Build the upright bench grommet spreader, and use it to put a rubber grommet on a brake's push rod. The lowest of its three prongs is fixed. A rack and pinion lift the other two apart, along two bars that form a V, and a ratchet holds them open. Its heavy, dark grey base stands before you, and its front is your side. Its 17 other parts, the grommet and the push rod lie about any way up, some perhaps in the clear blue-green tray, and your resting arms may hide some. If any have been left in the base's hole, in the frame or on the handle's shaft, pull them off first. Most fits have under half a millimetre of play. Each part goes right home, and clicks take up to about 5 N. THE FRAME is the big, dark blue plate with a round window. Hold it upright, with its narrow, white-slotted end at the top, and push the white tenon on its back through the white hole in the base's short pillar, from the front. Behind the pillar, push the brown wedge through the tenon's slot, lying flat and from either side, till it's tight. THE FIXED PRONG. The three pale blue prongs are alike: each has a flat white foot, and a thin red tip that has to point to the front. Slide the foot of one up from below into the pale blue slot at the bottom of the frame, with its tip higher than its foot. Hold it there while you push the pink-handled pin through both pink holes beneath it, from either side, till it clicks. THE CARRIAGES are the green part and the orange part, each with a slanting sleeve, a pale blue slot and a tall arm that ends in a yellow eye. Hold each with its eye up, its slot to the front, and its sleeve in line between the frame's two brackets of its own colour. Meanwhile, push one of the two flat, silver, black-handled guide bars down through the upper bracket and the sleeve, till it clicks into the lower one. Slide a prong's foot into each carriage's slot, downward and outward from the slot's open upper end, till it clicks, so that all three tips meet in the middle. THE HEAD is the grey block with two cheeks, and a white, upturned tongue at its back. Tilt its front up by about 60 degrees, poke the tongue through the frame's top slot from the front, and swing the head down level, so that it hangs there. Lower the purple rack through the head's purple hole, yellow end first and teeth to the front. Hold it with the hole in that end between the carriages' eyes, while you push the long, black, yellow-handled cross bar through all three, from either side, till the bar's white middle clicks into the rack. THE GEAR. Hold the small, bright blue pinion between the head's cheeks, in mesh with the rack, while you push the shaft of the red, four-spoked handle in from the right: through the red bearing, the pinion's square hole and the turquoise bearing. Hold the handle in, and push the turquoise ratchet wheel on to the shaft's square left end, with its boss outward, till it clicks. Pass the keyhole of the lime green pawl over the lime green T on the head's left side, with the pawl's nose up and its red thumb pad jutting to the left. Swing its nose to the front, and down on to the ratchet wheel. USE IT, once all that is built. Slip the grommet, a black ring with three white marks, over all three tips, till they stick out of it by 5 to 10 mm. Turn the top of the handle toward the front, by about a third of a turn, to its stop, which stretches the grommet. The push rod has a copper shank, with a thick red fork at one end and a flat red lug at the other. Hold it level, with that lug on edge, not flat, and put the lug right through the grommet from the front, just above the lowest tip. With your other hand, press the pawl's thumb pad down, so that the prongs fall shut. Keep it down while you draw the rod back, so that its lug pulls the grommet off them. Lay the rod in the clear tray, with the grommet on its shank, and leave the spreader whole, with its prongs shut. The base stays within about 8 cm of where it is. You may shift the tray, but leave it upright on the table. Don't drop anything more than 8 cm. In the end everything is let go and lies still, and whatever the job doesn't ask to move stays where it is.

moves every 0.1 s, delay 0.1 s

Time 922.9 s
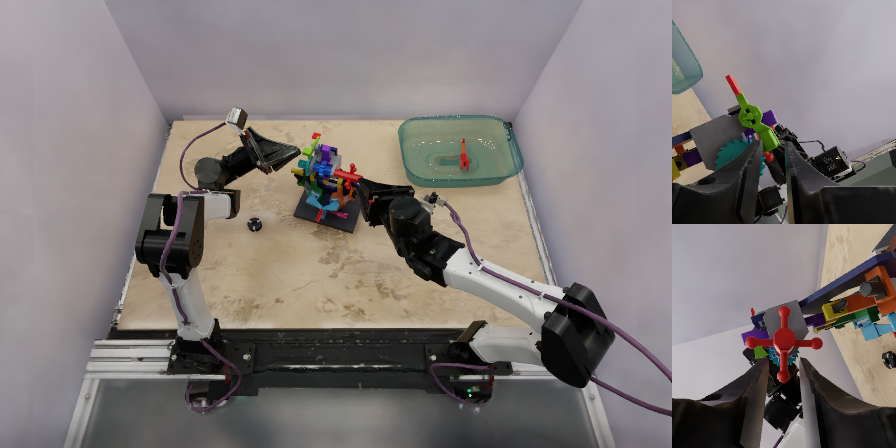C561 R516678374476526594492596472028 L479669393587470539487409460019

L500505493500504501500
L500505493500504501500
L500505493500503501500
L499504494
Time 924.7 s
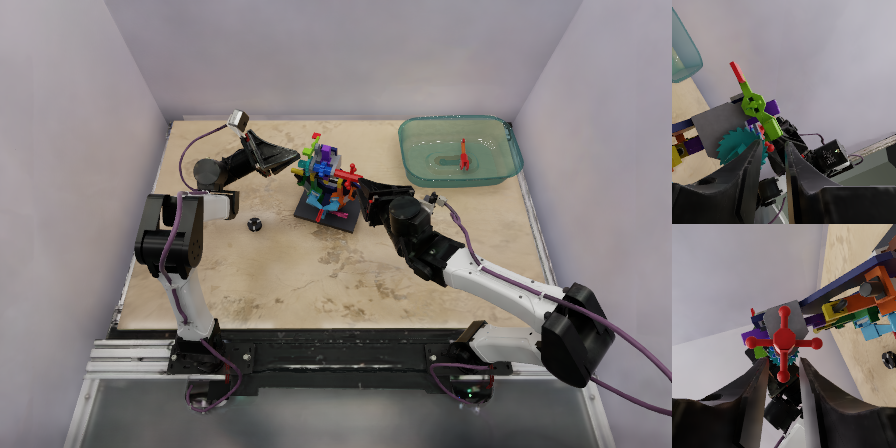C561 R517678374476526594492595471028 L479670391589473537487408463019

R516472504503493494500 L482508502481499499500
R521462515506489490500 L489499496478498498500
R523455521508485487500 L498489492476497497500
R521456519510481484500 L511484488475496497492
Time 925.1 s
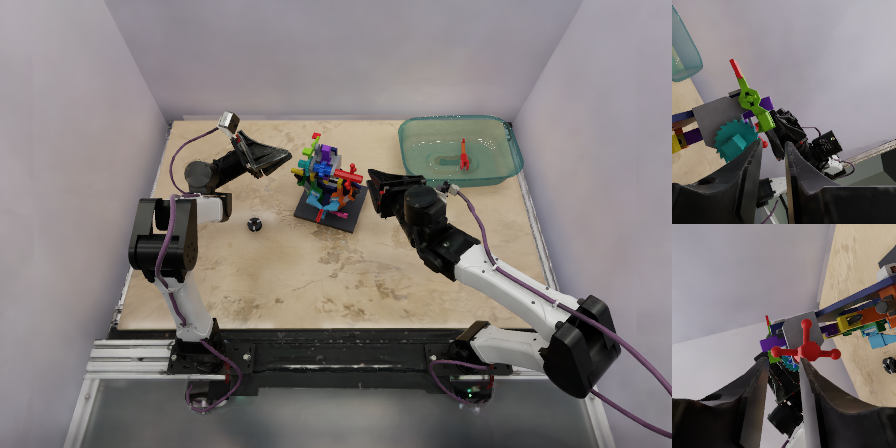C561 R523671377475525594497596473028 L474668389587473540487407466019

R517458515511477482500 L517485490473494497492
R511470511512474481492 L522494490471491497491
R506480511511472480492 L523506492469489498500
R501494512511472480488 L519520493468485501490
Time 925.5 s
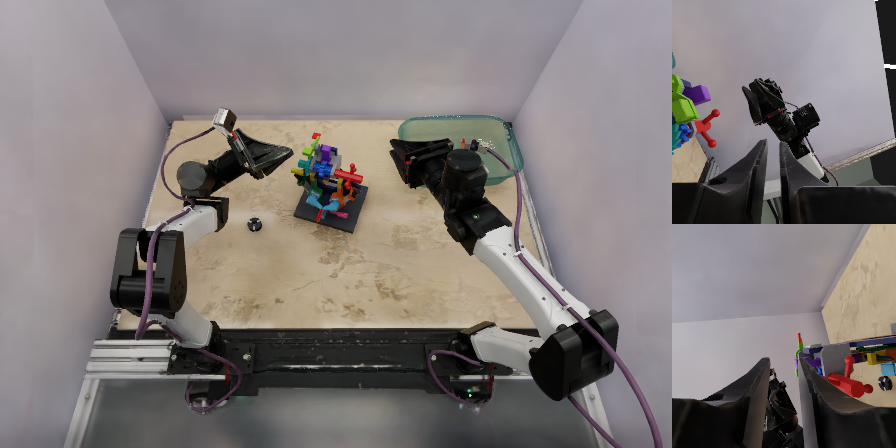C561 R534657386467518593513598485023 L478654379585471544483406470009

R498499513511471480493 L516528495469483503493
R495507514513471482491 L511543497470480506500
R493511516514470484495 L508556499471477508500
R490519516515471486494 L503571507472475510500
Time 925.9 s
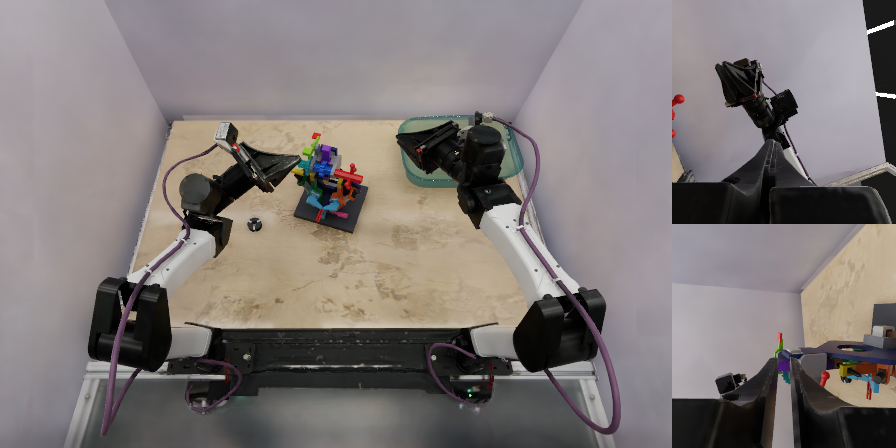C561 R537660393451521585531595495011 L482649369578472556483404477000

R488521516516471488500 L499579513474473512500
R488508508515478493500 L497571519477479512500
R490498505515482495500 L497565519479483512500
R491500504515483496496 L495561519482484511500
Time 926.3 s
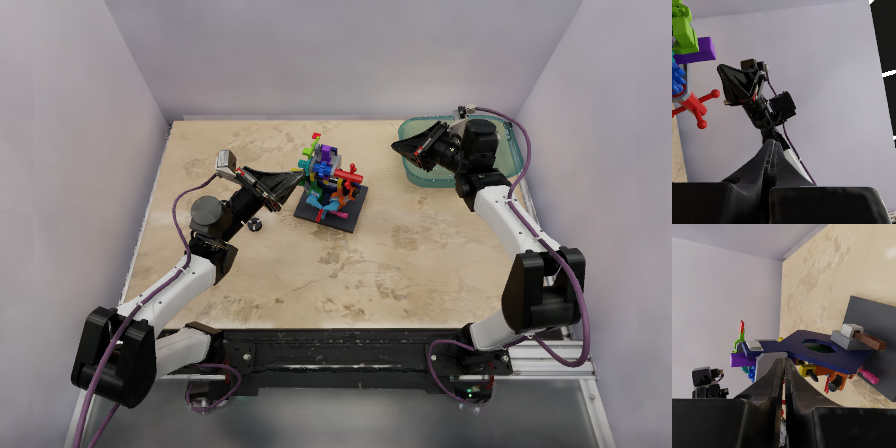C561 R535672399436524573540591506003 L482658368566480573488402483000

R491509509516482496500 L496565517484483512500
R492525513514481496500 L496569515484482512500
R491534511512481496500 L500559521487485511500
R491533507513481497500 L503550526488489510500
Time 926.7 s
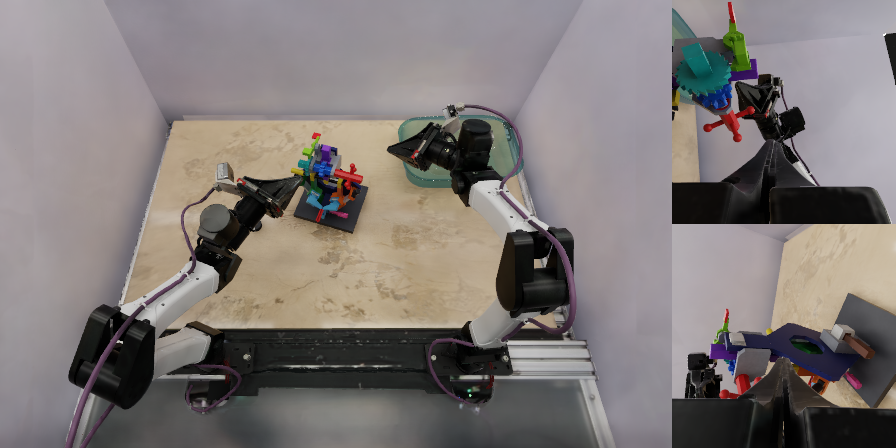C561 R533680402427521565541589517000 L481667370555486582494401487000

R490529504514481497500 L506544531489492510500
R492515501513485498500 L507538523489495509500
R493518499512486499500 L507527515491497508500
R492521498512485500500 L507518509493499507500
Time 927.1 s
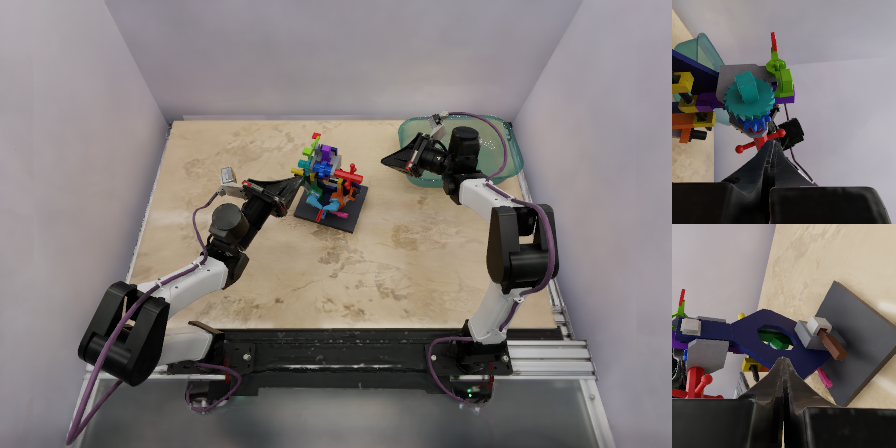C561 R531693404419521555540588526000 L480674377548491587498400491000

R491530498512484500500 L508518507493500506500
R493526497509487500500 L508521506492501507500
R493527494508487500500 L508523506491501507500
R491525491510486500500 L507524505490501507500
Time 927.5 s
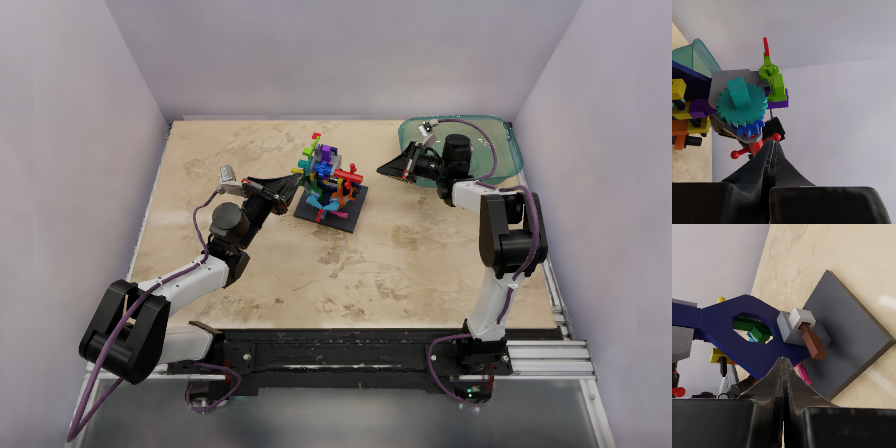C561 R529703404414519547537586534000 L481673377547489588498401489000

R490532490510485500500 L505525504490501506500
R491528490507487500500 L503525502490500505500
R491526489506488501500 L502523502491500504500
R490518488507489501500 L501517501493500503500
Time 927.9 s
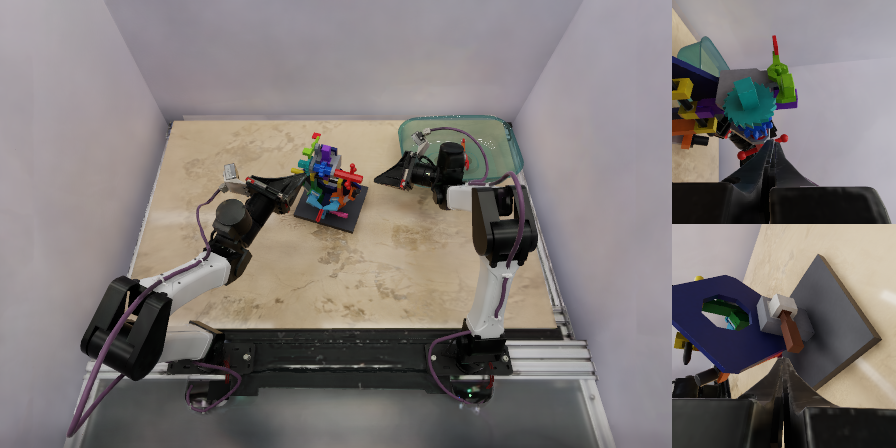C561 R528713403410518540535585540000 L482675378548494588501400492000

R488517488508489502500 L500511500495500502500
R488518488506489501500 L499506500
R488514488505490501500 L499502500
R487509489504491501500
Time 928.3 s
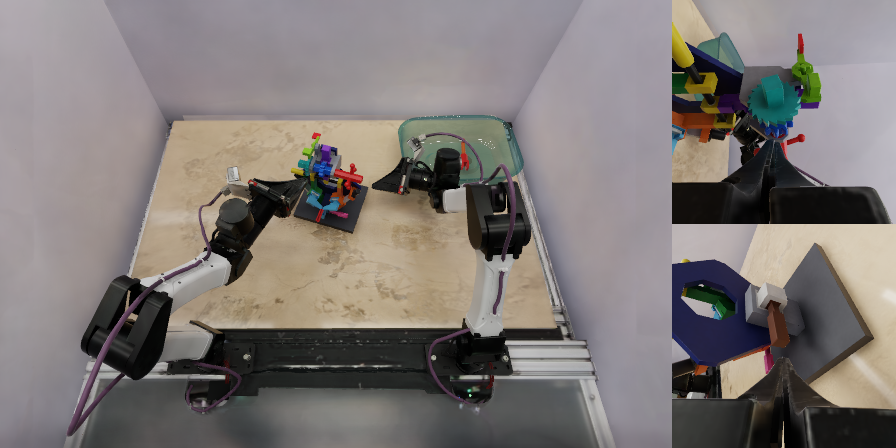C561 R527719402408516535532584545000 L482680378548500588504400498000

R486505491505492501500 L499497500
R485504493505493501500 L499496500
R485504494504493501500 L499496500
R485504495504494501500 L499496500
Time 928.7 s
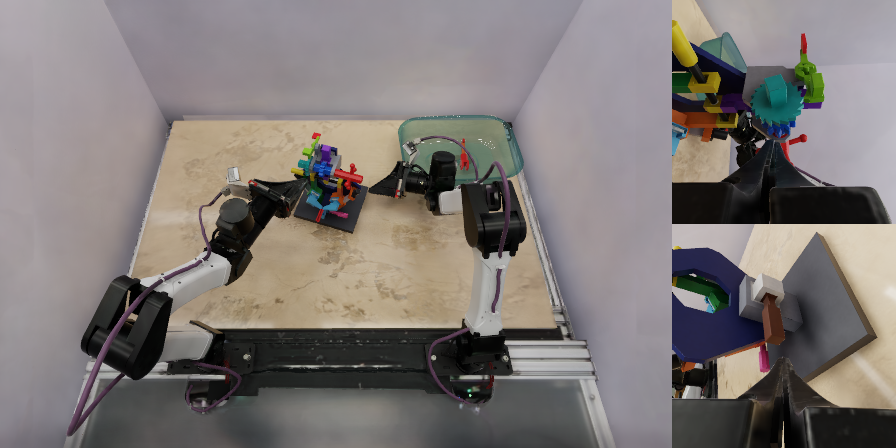C561 R524721401407516532530583547000 L482680378548501588504400499000

R486502496504494501500 L499496500
R487500497504495501500 L499496500
R490498498504495501500 L499496500
R492497498504496501500 L499497500
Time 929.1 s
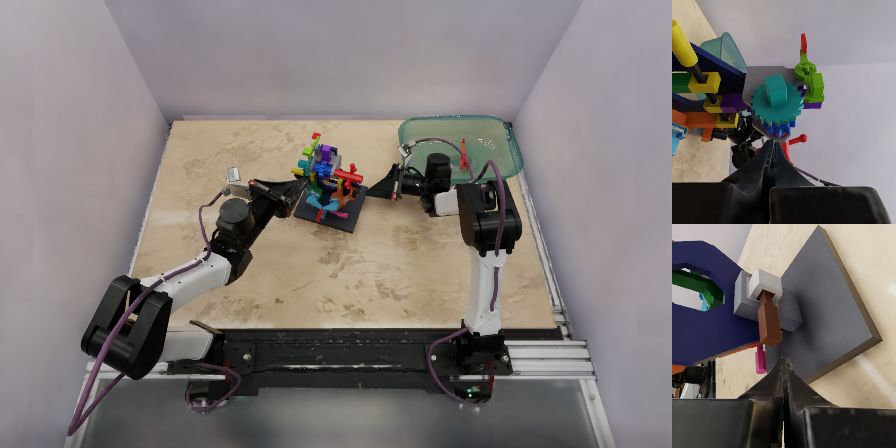C561 R522723400406516530529583548000 L482680378548501588504400499000

R494497498503496501500 L500497500
R494497498503496501500 L500497499
R494497498503496501500 L500497499
R494498497503496501500 L499497500
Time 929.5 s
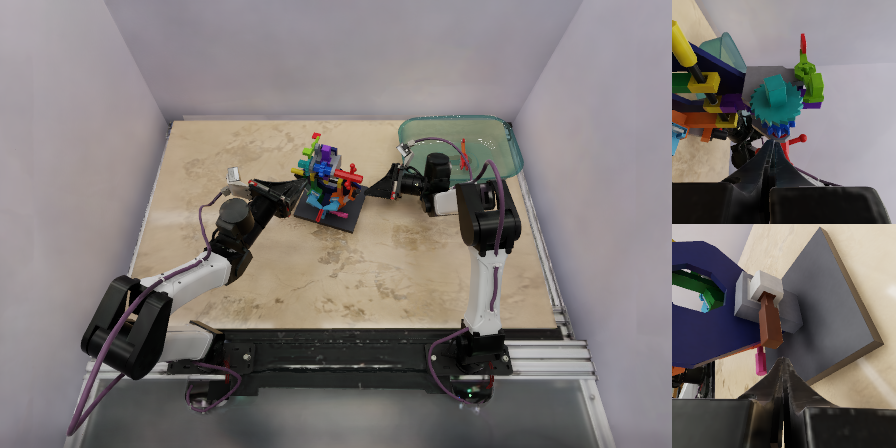C561 R522723400406515530529583549000 L482680378548501588504400498000

R496498497502497501500 L500497500
R498499497 L500498499
hold
hold
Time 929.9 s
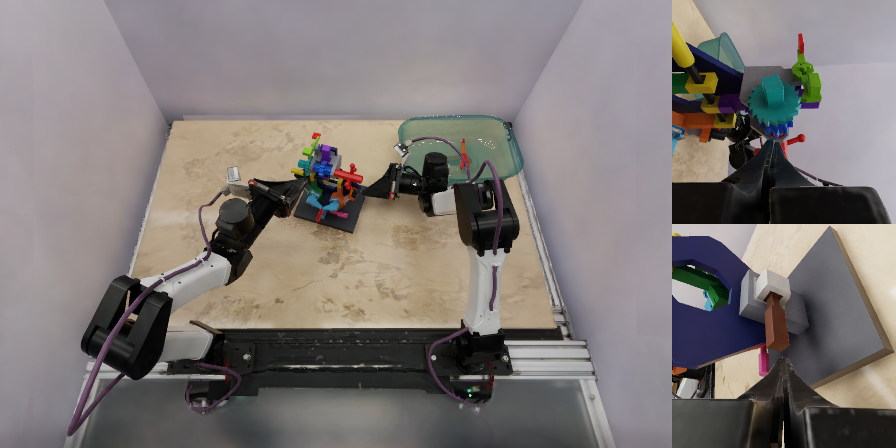C561 R520722400405513528526582551000 L482679378548500588504400498000

hold
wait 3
R499501500 L501501504
R499501501 L502502508
R498501501 L502501508
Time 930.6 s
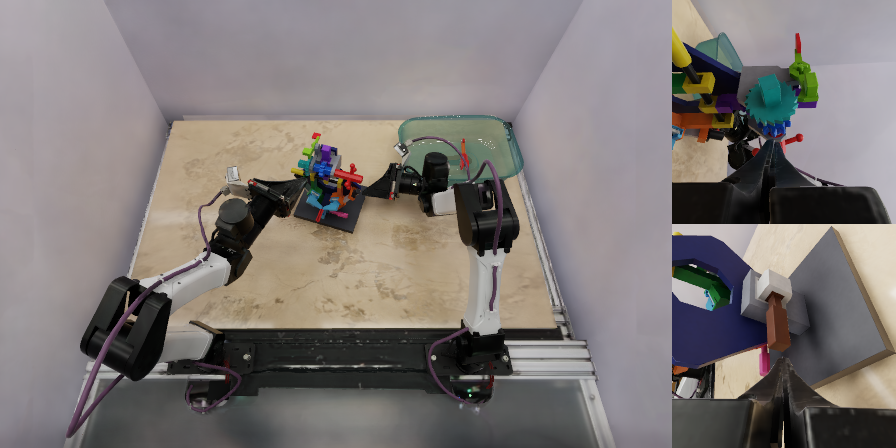C561 R520722399405513527526581552000 L482679378548499588504400497000

R497501501 L502503509
R496500501 L501505508
R496500501 L500506507
R495500502 L500506506
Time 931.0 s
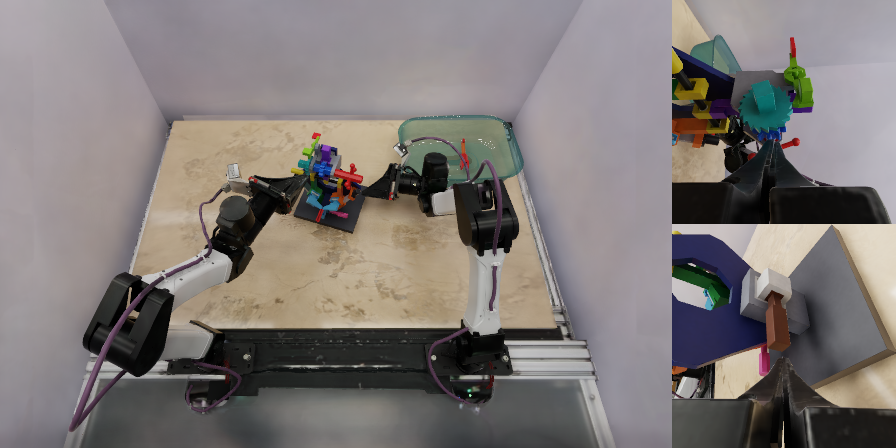C561 R520722399405513527526582552000 L483678380548498588503400496000

R495499502 L500506505
R495499503 L501506504
R495499504 L501506504
R496499505 L501505502
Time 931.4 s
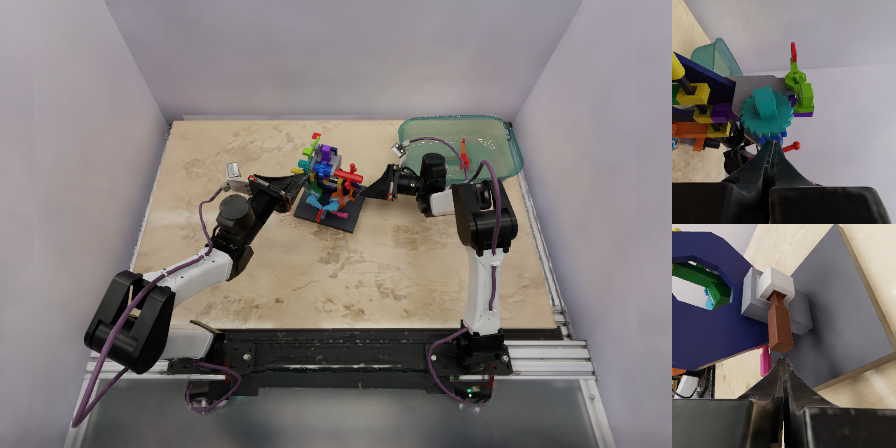C561 R519722399404513526525582552000 L482678381547499588504400496000

R496499505 L501503501
R496499505
R495499505
R495499505
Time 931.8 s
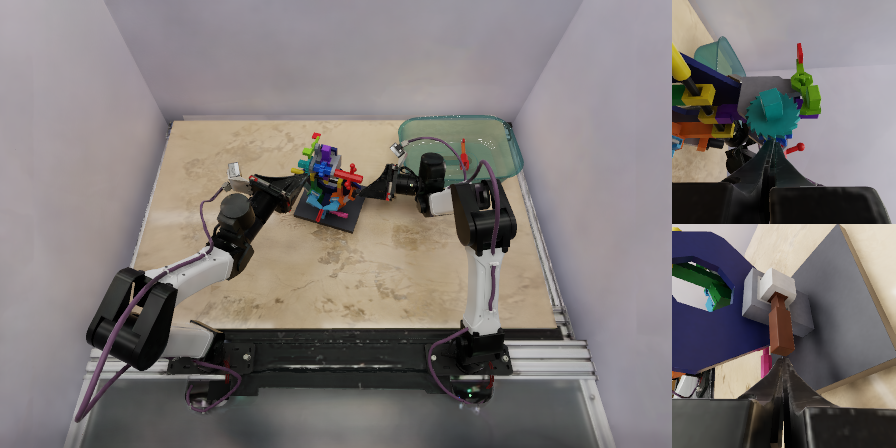C561 R518722399404513526525581553000 L482679381548500588504400497000

R496499505
R498499505
R499499505499503500500
R499499505
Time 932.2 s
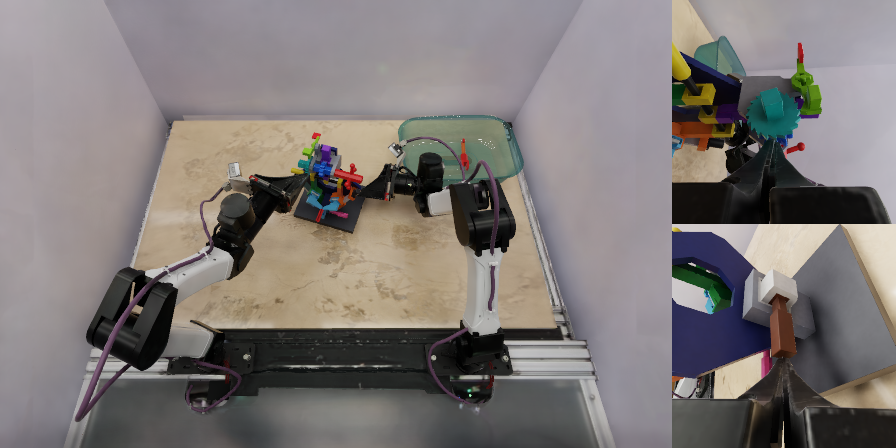C561 R517722399404513526525581553000 L483679381548500588504400498000

R499499504
R499499503
R499499502
R499499502
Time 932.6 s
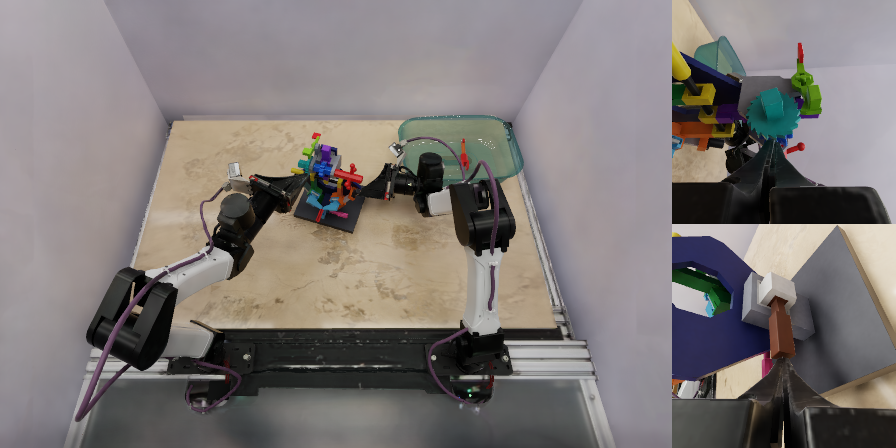C561 R517722399404513526525582551000 L483679381548500588504400498000

R499499502
R499499502
R499499502
R499499502
R499499502
R499499502
R499499502
R499499502
R498499502
R496498502
R495497502502500500500
R493497502
R492496502
R491496502503500500500 L501500501
R489495502503500500500
R489495503503500500500 L501500502
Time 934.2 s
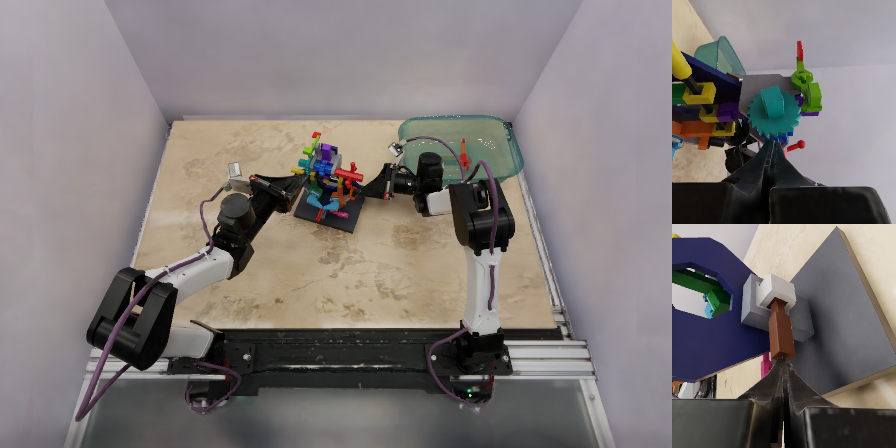C561 R516722399404513526525582551000 L483679381548500588504400498000

R488494503504500500500
R487493503504500500500
R488494503504500500500 L501499501
R491494502503500500500 L501499502
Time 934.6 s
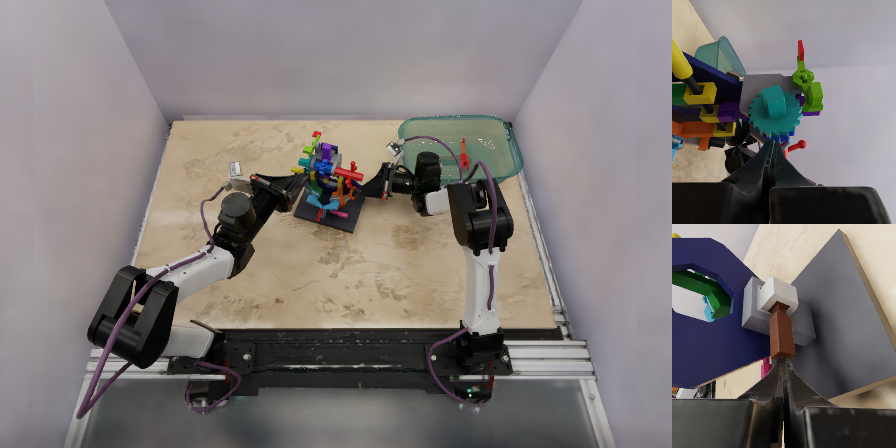C561 R515722400404513526525582552000 L483679382548500588504400498000

R492495502 L501499502
R492495502 L501500502
R492495502
R492495502 L500500501
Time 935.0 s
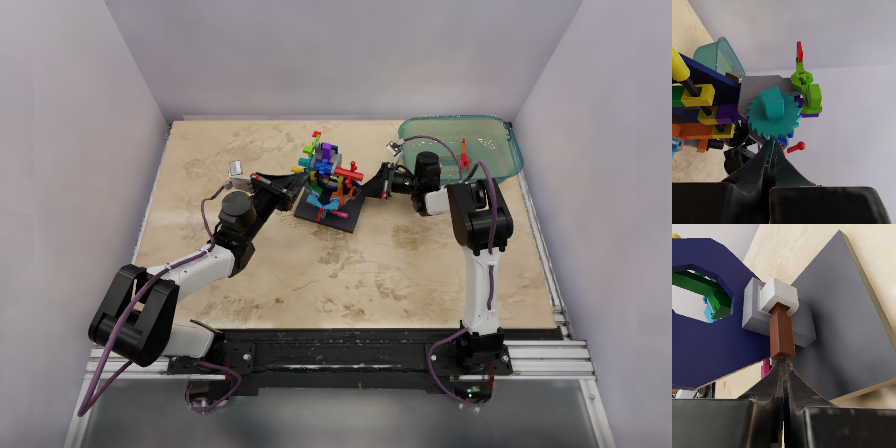C561 R515722400404513526525582552000 L483679382548500588504400498000

R492495502 L500500502
R492495502 L501499502
R492495502503500500500
R492495502
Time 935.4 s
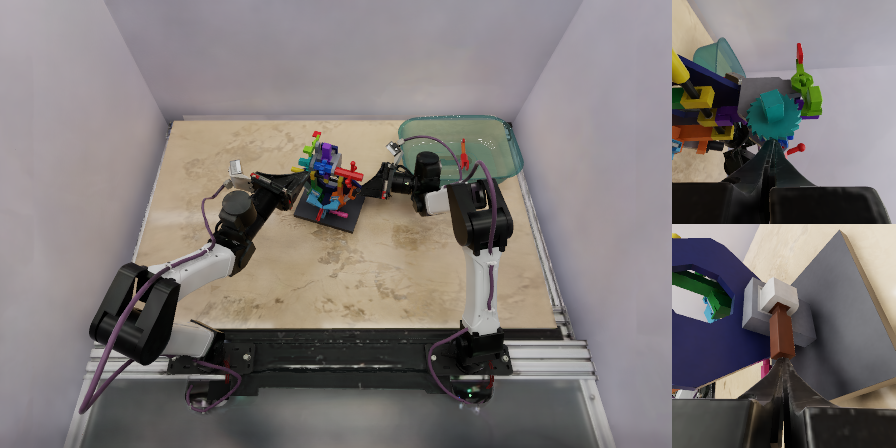C561 R515722400404513526525582552000 L483679383548500588504400498000

R492495502
R492495502
R492495502
R492495502
R492495502
R492495502
R492495502
R492495502
R492495502
R492495502
R492495502
R492495502
R492495502
R492495502
R492495502
R498496500 L499500495
R505497498502500500500 L497500490
R512498496501500500500 L496500485
R518500495500500500500 L494500481
R518500494 L491506478497500503500
R516500494 L490515478494500505500
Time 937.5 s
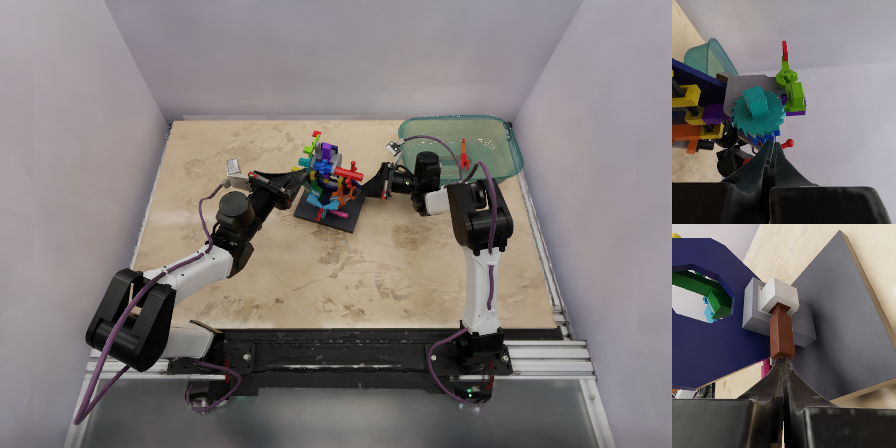C561 R515722400404513526525581552000 L482675381548496588502400494000

R514500492 L490523487490499509500
R513501491 L490529496488498513500
R513501490 L491533503486498516500
R513501490 L491530508486498517500
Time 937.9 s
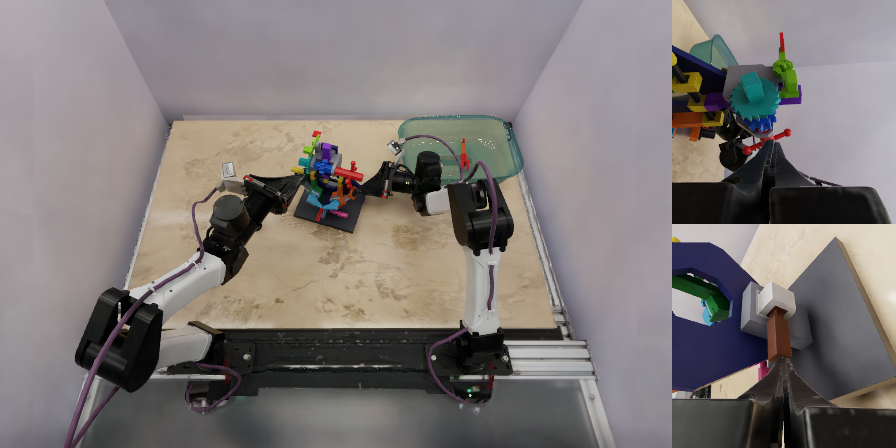C561 R516722401405513528527580553000 L481676378548502588506400499000

R512499491 L490521508488498516500
R507495492 L491520507489499515500
R501492493 L490523505487499515514
R498493494 L490525504487500516506
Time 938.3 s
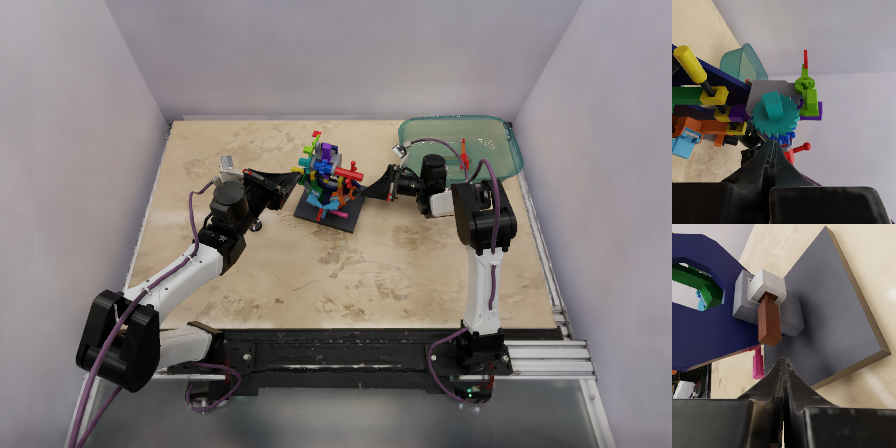C561 R519723400405513528527581552000 L478678382544514589517402507000

R498497497 L490526503486500516513
R498502498 L490526502486501516500
R499504499 L488527501485501516518
R499503500 L487526500484502516511
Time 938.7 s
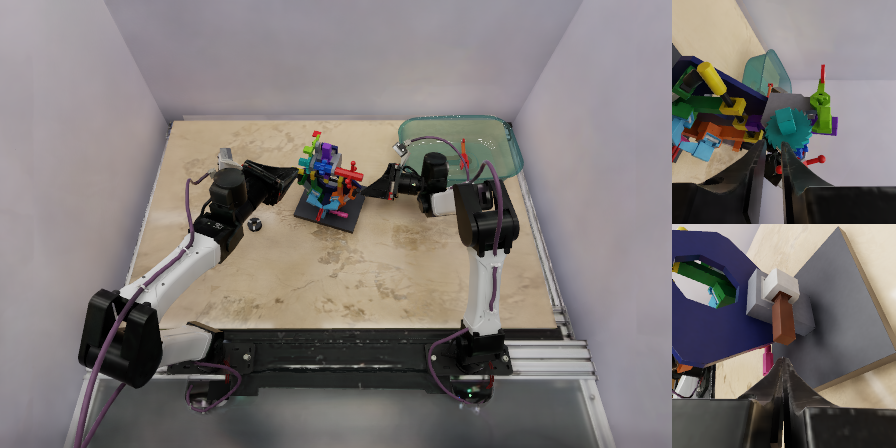C561 R519721399404513526525581553000 L476680384541526587527405516015

R500503501 L486525498484502516519
R500502501 L486525496483502516512
R500502501 L485526493482503517519
R500502501 L483527492480504517511
